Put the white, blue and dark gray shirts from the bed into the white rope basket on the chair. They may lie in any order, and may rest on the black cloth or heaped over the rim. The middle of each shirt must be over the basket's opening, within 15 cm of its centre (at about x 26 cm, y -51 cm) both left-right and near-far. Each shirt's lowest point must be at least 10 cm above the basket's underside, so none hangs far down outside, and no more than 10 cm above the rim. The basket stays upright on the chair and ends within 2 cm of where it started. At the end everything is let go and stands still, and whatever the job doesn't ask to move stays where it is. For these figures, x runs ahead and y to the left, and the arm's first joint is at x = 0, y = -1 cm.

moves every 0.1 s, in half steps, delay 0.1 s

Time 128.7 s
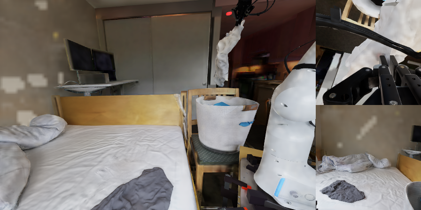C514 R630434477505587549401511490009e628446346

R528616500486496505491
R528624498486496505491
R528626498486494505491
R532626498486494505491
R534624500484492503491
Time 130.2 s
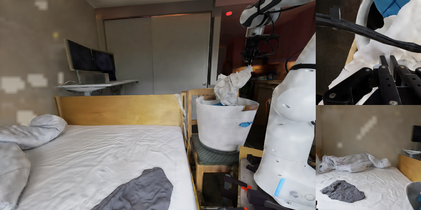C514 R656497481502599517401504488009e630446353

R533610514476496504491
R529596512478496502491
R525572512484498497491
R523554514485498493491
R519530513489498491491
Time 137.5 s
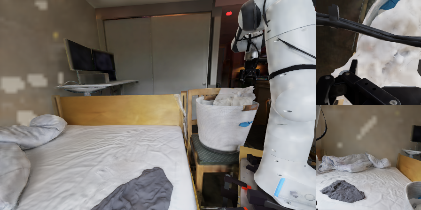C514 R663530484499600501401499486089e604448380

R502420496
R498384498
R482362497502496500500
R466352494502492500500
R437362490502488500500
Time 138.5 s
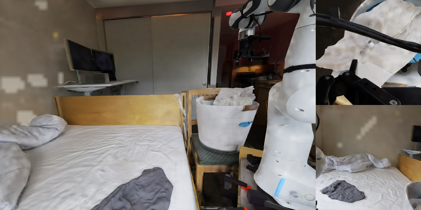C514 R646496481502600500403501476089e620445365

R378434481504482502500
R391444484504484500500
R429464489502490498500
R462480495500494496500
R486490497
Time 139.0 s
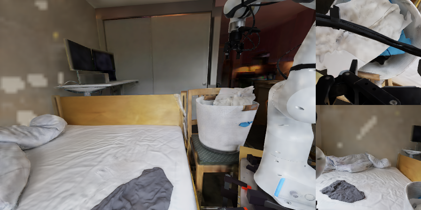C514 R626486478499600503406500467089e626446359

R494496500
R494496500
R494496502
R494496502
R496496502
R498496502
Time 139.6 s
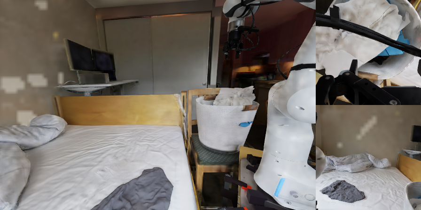C514 R625486477500600503406500466089e626446359

hold
hold
hold
hold
hold
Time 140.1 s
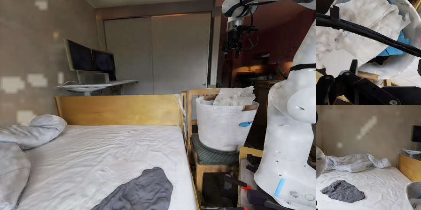C514 R624485477501600502406502466089e625445359

hold
hold
hold
hold
hold
hold
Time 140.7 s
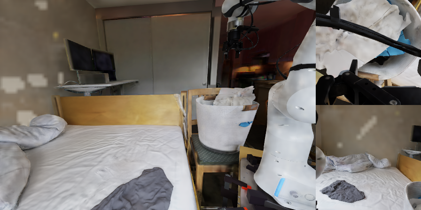C514 R625485477501600502406502467089e625445359

hold
R473508488
R446516476
R398530451500498502500
R360544428
R337552411502498504500
R331556406504498504500
R333562406506498506500
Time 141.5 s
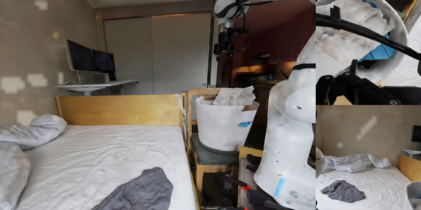C514 R605490469503600499407502464089e626445355

R337566405506500506500
R343576407506500506500
R343584405507500508500
R345596405507500510500
R344604401505500512500
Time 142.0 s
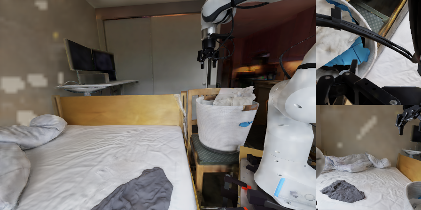C514 R575501454505600500408505461089e629446349

R350612400503502512500
R356618400501502512500
R365626401501502512500
R371634403499502510500
R375640407499502510500
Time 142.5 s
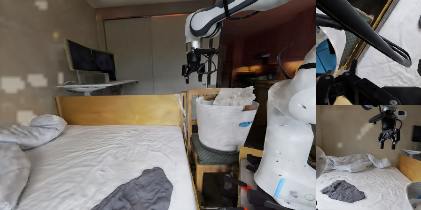C514 R549522438504600502409504458089e627445348

R377644409499502508500
R379646410499504508500
R381646410498504506500
R381646412498504506500
R381646412498504506500
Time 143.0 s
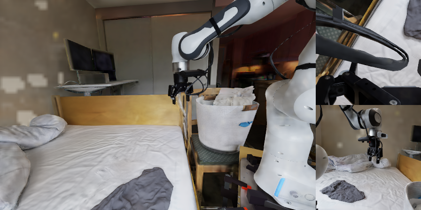C514 R528548423502600502411503455089e617444352

R382646414498504506500
R384646416496506506500
R394632423496506504500
R403618433496506504500
R420590448498506504500
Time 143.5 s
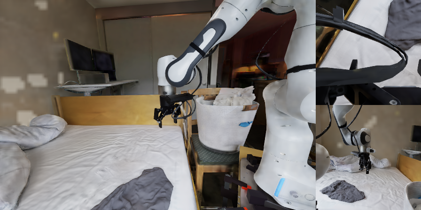C514 R509574408501600501412501453089e596444359

R431568461498506504500
R450538478498508506500
R467516486498508506500
R477500492498510506500
R483494491500510506500
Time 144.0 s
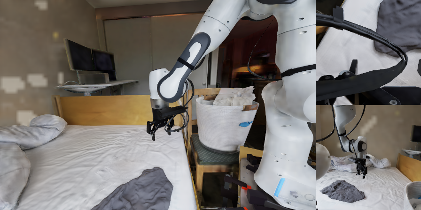C514 R500585403502600500413502451089e583447361

R487492491498508506500
R489494489498508506500
R491494489498506506500
R493496490500504504500
R499496492
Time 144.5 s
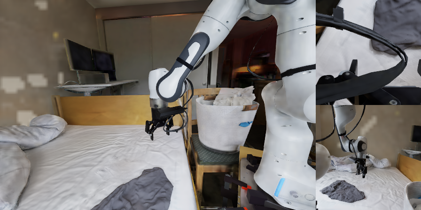C514 R499585403500600500411500454089e582447361

R504498494
R506498498
R506498500
R508498499
R506498500
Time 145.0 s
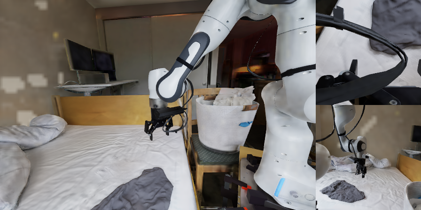C514 R498585402499600500411499455089e582447361

R506498500
R504498502
hold
hold
hold
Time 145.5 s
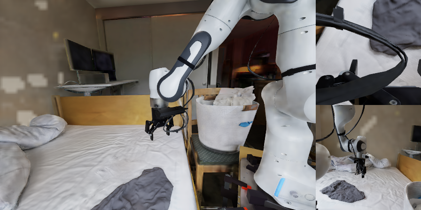C514 R499584402499600500411499455089e583447361

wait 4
R500526504
R500552504
R502590504500500498500
R500624504
R498644504
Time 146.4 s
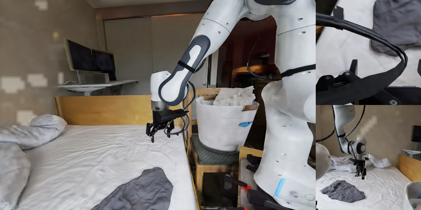C514 R500590402498600501411499455089e580448362

R496656504
R492658505498500496500
R490656505
R484654505
R482654505
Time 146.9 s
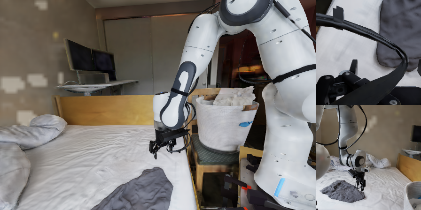C514 R502614402500600501410500457089e563458368

R480636505
R480618505
R480590503
R480570503
R480550501
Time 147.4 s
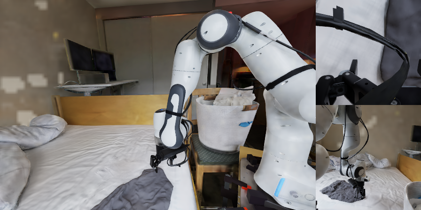C514 R502634403501600501410501457089e549471374

R482540499
R484530499496500500460
R488524499496500500460
R488520499496498500460
R490518499498498500460
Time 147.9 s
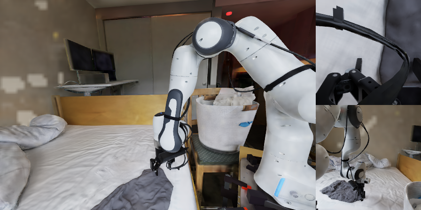C514 R501638403500600501410501457073e547475375

R498520498498498498460
R504522500498498498460
R508522499498498496460
R508522499498500496461
R508522497498500496470
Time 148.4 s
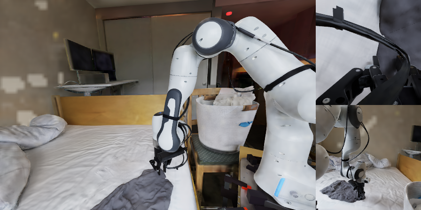C514 R499637404499600501410499457026e547475375

R504520494498498496479
R499520488498498498488
R497520486498498498492
R497520486498498498492
R497518486498498498492
R497518486
R497518486
R497518486
R497518486
R497508486
R497498486
R497470486
R497440486
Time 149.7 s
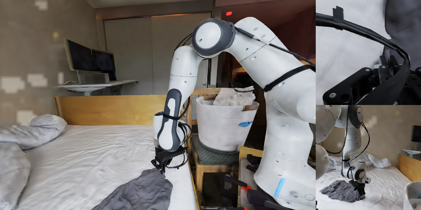C514 R500638405499600501409499458009e548474376

R497390486
R497344486
R501308486
R507288483
R515296483
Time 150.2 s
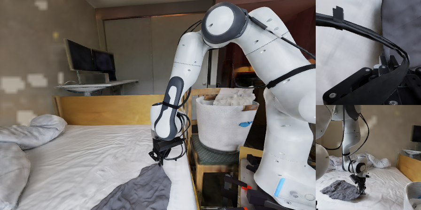C514 R497622405499600500410499457009e555465372

R523310482
R527346482
R527376482
R525420484
R521452486
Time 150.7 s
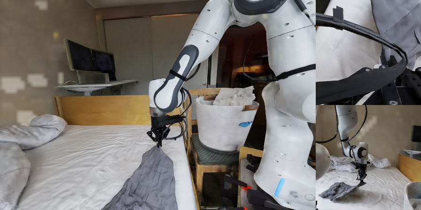C514 R497595405498600498410498456009e573451364

R519472489504502496492
R517482489504502496492
R513482491504502496492
R511480491504502496492
R509480491
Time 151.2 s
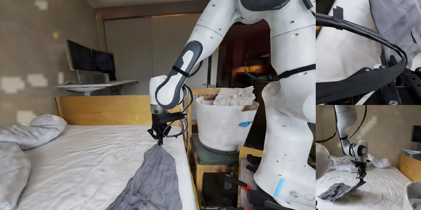C514 R498592404499600499410499456009e577449363

R508482493
R506488496
R504494500
hold
hold
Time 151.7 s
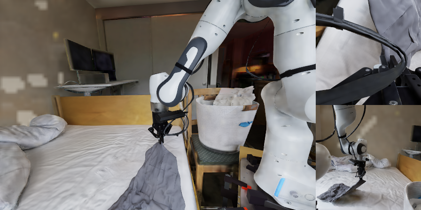C514 R500590403500600500410500457009e580448362

R498504502
R496504502
R496504502
R496504502
R496504502
R496504502
R496504502
R496504502
R496484500
R494464498
R494436496
R494410494
R495392490
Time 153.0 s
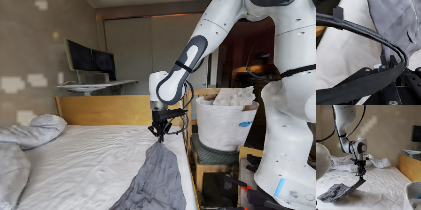C514 R499587403501600500410501456009e581448362

R497386488
R499366486
R501350484
R503326484
R507310481
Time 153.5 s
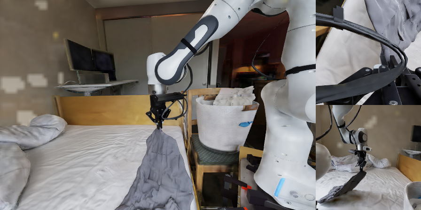C514 R498566403501600500410501457009e594444358

R513302485502498504492
R519302489
R532310494
R538316499500498502492
R551324506500496500492
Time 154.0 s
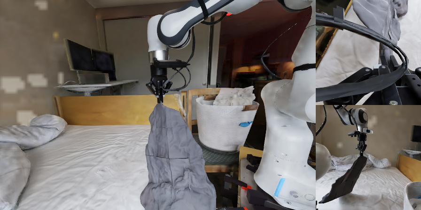C514 R501531401500600500410500456009e610443353

R559330514500494500492
R574340523500490500492
R584348530500488502492
R599360539500484502492
R609368542498484502492
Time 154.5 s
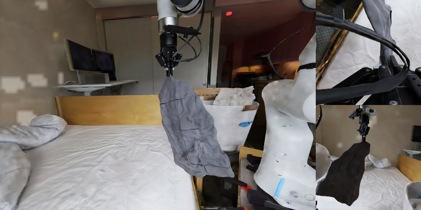C514 R515502405501600501410501456009e621444350

R618380550498482502492
R624388555498480502492
R629402565500478502492
R631414571500478502492
R634428579500480502492
